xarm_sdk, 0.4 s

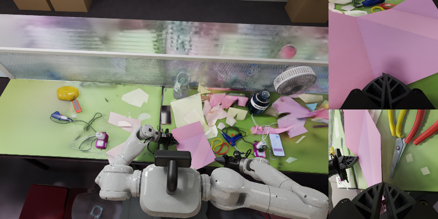R 216 -279 61, 33 72 -61, -27 -55 -79, 1. L 333 -48 7, 1 -80 -61, -100 -1 -1, 0. Camera -131 25 1212, 51 2 -86, 5 -100 1
right.set_servo_cartesian([215.5, -279.4, 61.0, -127.4, 0.6, -25.2])
right.set_gripper_position(9)
left.set_servo_cartesian([333.5, -48.1, 7.2, -179.4, -52.8, -89.8])
left.set_gripper_position(0)

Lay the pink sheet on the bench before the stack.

right.set_servo_cartesian([232.2, -256.2, 103.7, -127.8, 0.4, -24.8])
right.set_gripper_position(136)
left.set_servo_cartesian([332.7, -47.2, 1.3, -179.9, -52.0, -88.8])
